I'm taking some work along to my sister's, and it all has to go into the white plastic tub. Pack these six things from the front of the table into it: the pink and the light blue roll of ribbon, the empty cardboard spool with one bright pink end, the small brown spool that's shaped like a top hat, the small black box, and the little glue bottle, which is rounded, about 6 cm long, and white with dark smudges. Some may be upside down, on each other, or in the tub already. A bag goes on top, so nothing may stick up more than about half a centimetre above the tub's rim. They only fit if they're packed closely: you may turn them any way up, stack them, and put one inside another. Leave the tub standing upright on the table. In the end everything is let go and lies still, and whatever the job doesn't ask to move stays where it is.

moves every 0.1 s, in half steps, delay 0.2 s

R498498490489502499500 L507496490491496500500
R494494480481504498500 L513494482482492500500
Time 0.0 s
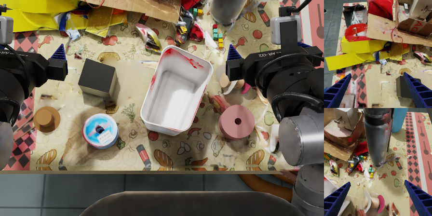C576 R552671327486561578598499518104e565664224 L446672327513560579599497486104e434665221

R491482476475506497500e532480573 L528482478479490499500e482488562
R489484468469508496500e611448593 L531480473474488499500e475480577
R490482469468506494500 L529480472472490502500
R496488467466504493500 L530480470472490502500
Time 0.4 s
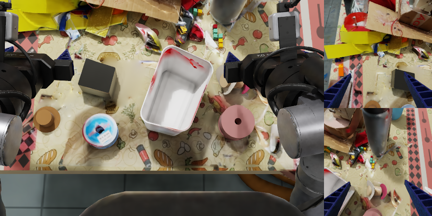C576 R551671321489574567599503513104e571659234 L449672322508571570600494495104e430662230

R501488465464506492500e609348596 L521486466471488506500e320318632
R501486470467508491500e554370581 L517488459465486508500e385314625
R496486471468508494500 L511486459463482509500e445332611
R495486473469506494500 L509480471470484508500e491378580
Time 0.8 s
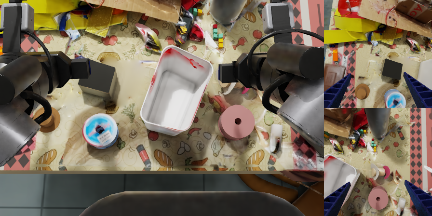C576 R549668313494589546600503507104e598634254 L456669315505584555600492503104e408643250

R499490484482504496500e505440531 L510486489485492504500
R500494491488504497500e504456520 L511490490487494500500
R499496488487502498500 L514494480483494499500e510460525
R497494492489502499500 L513490486487494500500e509458524
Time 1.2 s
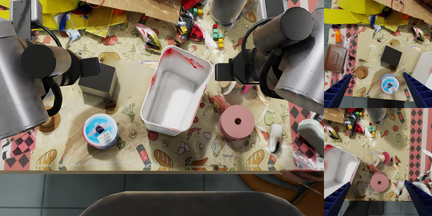C576 R548666308498596529600501503104e600619263 L459666309498593537599497514104e403621265

R499496493490502498500 L509492491488494501500
R498498495494502499500e507460508 L506496496493496501500
Re514456502 L504498495495498502500
R505498503 L506496492493498501500e498460510
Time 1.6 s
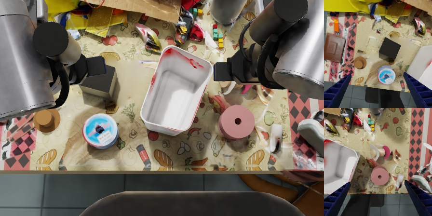C576 R547665306499598521600501501104e599616266 L461665306496596528598498518104e405614269

R501500503 L506496492494496499500e496454509
Re508470502 L504494495496496500500
Re511460501 L506496492493498501500
R504498502 L504498495495498502500e501470507
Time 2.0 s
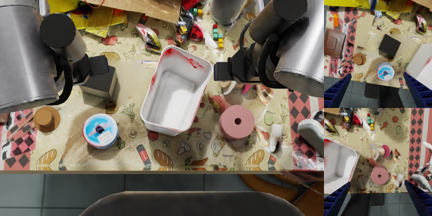C576 R547665306499598521600501501104e601610266 L462664305496597523598499521104e406609271

Le496470503
hold
hold
hold
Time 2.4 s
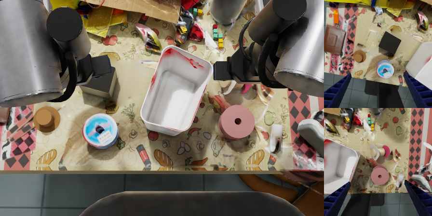C576 R547665306500598521600500501104e602607266 L463664304495598520598501522104e406605272

hold
hold
hold
hold
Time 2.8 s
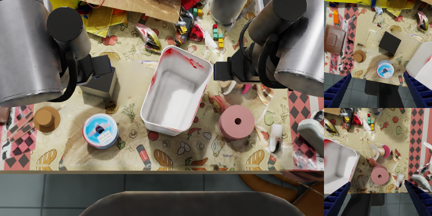C576 R547665306500598521600500501104e602606266 L463664304495598520598501522104e406605272

hold
R501524489496498500488 L508522511495510497487
R503548479491496500488 L516546523490520498487
R505566471487494498493 L515562525487522500493
R503568470487494498500e503508495 L517562526487524500500e523502513
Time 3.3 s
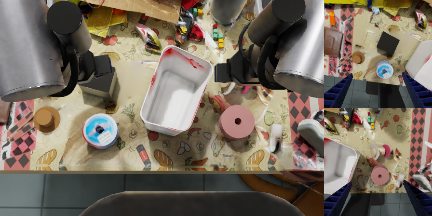C576 R547668305499598519600501502096e602607266 L464667306497598519599500516095e407606273

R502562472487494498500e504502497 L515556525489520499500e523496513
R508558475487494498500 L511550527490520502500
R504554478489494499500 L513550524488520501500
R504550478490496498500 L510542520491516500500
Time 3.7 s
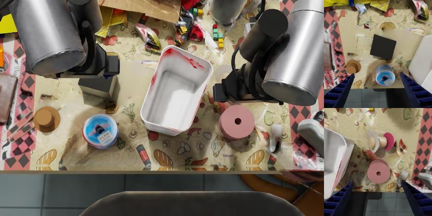C576 R548681299499599510600500506092e603610264 L468679311500599510600500498091e412608275

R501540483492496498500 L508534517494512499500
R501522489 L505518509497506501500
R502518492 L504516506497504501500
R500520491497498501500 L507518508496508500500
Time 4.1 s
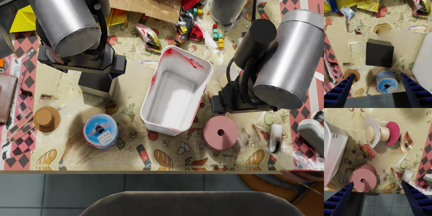C576 R549690296500600504600500509092e602613264 L470687315501600504599500487091e418612277

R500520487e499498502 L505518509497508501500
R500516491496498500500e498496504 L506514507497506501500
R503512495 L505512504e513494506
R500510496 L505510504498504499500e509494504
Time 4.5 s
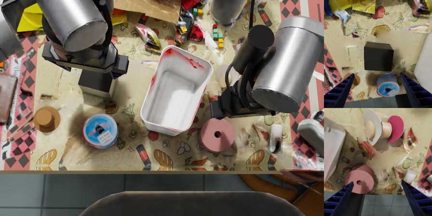C576 R549693294499600502599500510092e602614263 L471690316500600502598500482091e421613278

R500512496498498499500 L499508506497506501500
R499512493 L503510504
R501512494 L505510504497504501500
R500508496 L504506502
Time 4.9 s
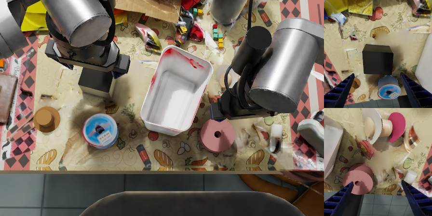C576 R549695294500600501599500511092e602614264 L471692317500600500598500479091e423613279

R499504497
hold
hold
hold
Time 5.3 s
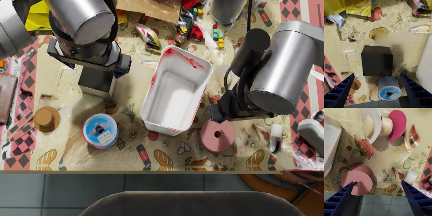C576 R549696293500600501599500511092e602615264 L472693318500600500597500478091e424613279

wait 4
R485490490497490501500 L499518497
R471478482497478501500 L499536497500502500500
R458482476500468500500 L497548496
R452494471500464500500 L498548499
R459522474500468500500 L497540501
R469546481501474498500 L497534501
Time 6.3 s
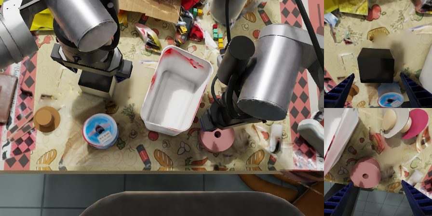C576 R542694289500600500596501528092e599616266 L472700317500600500597500477091e425616279

R484554486500488500500 L497518501502500501460
R499552493 L498508499500500500460
R505530498498500499460 L500502500501500498460
R502508496498500499460 L497502501501500498460
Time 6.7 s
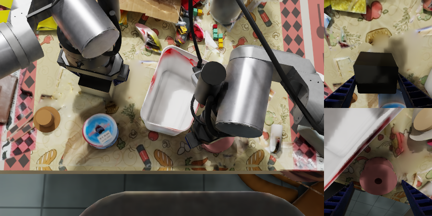C576 R537703286499600500591500542092e594621268 L472705317499600500597500476073e426619278

R500500500500500500460 L499502502500500500460
R500498500500500500460 L499502502500500500460
R500498500500500500460
R500498500500500500460
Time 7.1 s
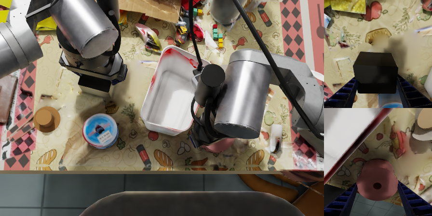C576 R537705286500600500591500542073e594622267 L472705317500600500597500476069e426619278

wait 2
L498472499499500497490
L496442498501500494490
L499452502
R500468500500496500490 L499460497500498482490
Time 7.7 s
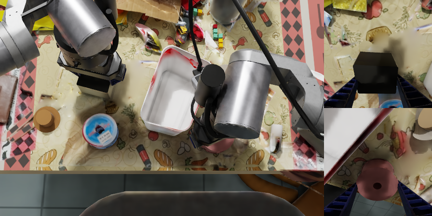C576 R537705286500600500591501542073e594622267 L471702317501600499597499476069e424618278

R500436500499492502490 L492452489498496468490
R497424505499484506490 L485458495500496467490e429504462
R498426504497478507490 L494470490500498471490e446512465
R498432504497478507490 L496476489499498475490
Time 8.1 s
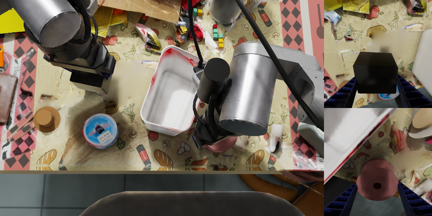C576 R538697285499600498589502546073e596618268 L470692316517599500596483478069e413614274

R497432505497476507490 L494474495499498475490
R497430505497474507490 L492472494499498473490
R497436507497478505490e503450508 L492474494500496476490
R487440514495474506490e490452517 L491472491500496471490
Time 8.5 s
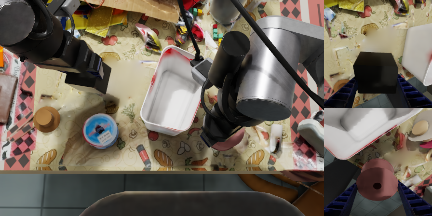C576 R537682285494600494579509561073e597610269 L469687314536593499591464479069e404616267

R476440522494468508490 L489466490499498464490
R482462518497482505490 L488478497500496478490
R467482527496484505490 L490482498498496481490
R451490534491474505490e443484537 L494472493498498472490
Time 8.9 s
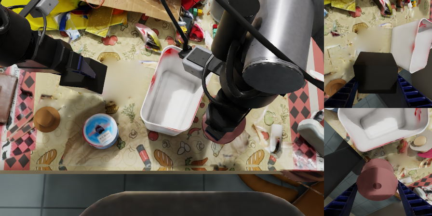C576 R534670287491599488564515575073e595602273 L467681312555584500582446481069e396617260

R455492534494480504490e450476531 L487478498500496478490
R461498537496482503490 L490482498500496482490
R455504534494480504490 L495482497499498484490
R459506531494484504490 L494486499500498487490
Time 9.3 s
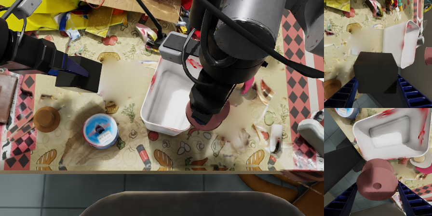C576 R526667293490598482551520584073e586599278 L465677311568574500572433482069e392619255

R467506527495488502490 L495488497501498489490
R484504515e476478509 L496492498
R488504512497496501490e481474507 L499496502e503508499
R488506516500494500490 L501496503e504508500
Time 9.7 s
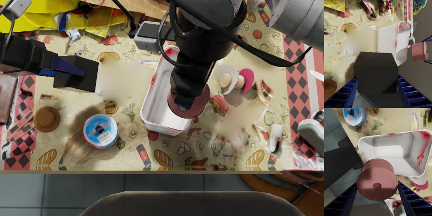C576 R518668299490597478540525588073e576601282 L464675310574568501567427483069e391620252

R482508514499494502490 L503496499
R486508511499494502490
R490506511
R493504510498496499490e480484504
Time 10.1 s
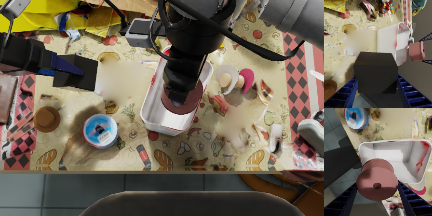C576 R515669301490596476535526590073e571597284 L464675311574567501566427483069e391621252

R494504508e480480504
R493504510500498500490
R492506507500496500490
R493504506
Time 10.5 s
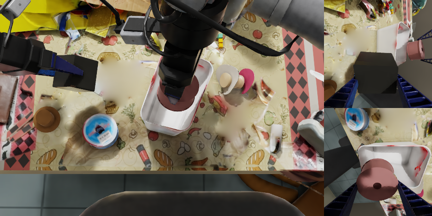C576 R513670302490596474533527590073e568596284 L464674311574567501566427483069e391621252

R498502504
hold
hold
hold
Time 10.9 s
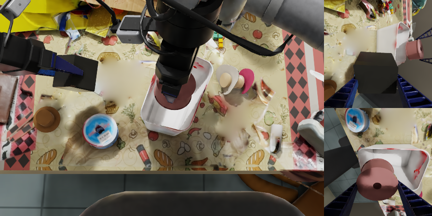C576 R512670303491596474532527591073e566596285 L464674311574567501566427483069e391621252

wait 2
R499526497
R498552495
R499570488
R497572488
R499552488
R498552490
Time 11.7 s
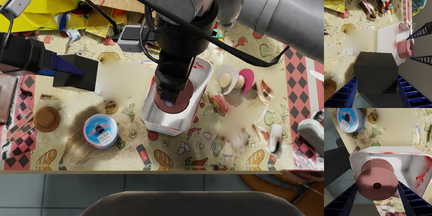C576 R512681303491596475532527591073e565601285 L464674311574567501566427483069e391621252

R497564492
R500544491
R500526496
R496528498
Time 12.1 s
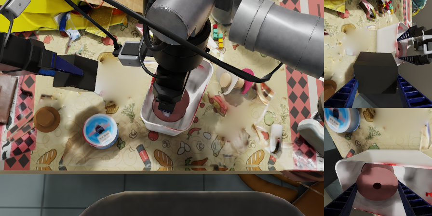C576 R512692301491596475532527591073e564607284 L464674311574567501566427483069e391621252

R499534493
R500530496
R500530496
R498532495
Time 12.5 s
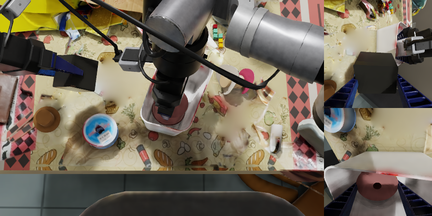C576 R511697301491596475532527591073e563610284 L464674311574567501566427483069e391621252

R500520496497500501514
R499506497497500501505
hold
hold
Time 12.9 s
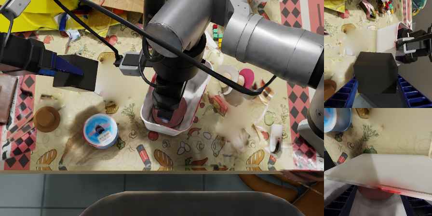C576 R511702300491596474531527591074e563612283 L464674311574567501566427483069e391621252

hold
hold
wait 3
R499500497500500500478
R498500495500500500478
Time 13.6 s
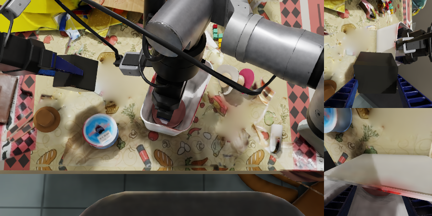C576 R511702300491596474531528591078e562612283 L464674311574567501566427483069e391621252

R497500492500500500488
R499500493
R501476498
R503452504
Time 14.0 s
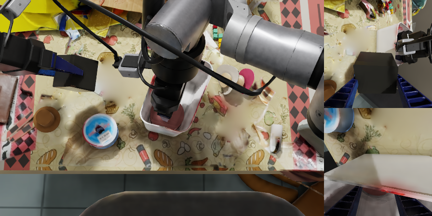C576 R511702299491596473532528591057e563612283 L464674311574567501566427483069e391621252

R499434511e512478503
R500428509e512476503
R498428508
R498454508
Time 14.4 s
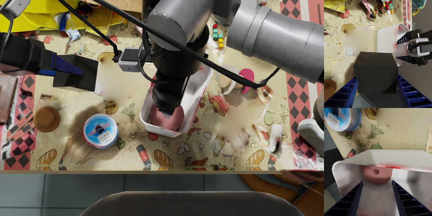C576 R511692299491596473532529590057e565609284 L464674311574567501566427483069e391621252

R498458504508500517469
R499446497512502530469
R498450495514504535482
R494464490513504537500
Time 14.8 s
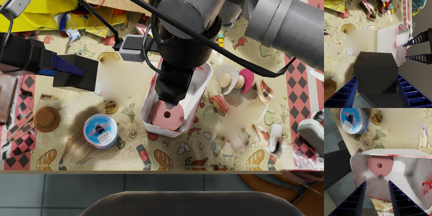C576 R511681300483596476530528591036e572604283 L464674311574567501566427483069e391621252

R496468489511504536500 L512490497494500488490
R494468488511502536500 L525480494490500480490
R496470489513502537500 L532476493486500473490
R496470489512504535500 L537472491484500468490
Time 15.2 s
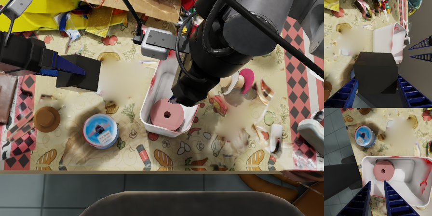C576 R510672299457589486526527593026e591603275 L467672310578563499562423485069e392622252

R496470489512504535500e561522441 L539472492483500465490
R496468489513504537500e557524436 L540472490483500465490
R498468490511506536500 L540472490482500467490
R500468491512504535500 L537470491482500467490
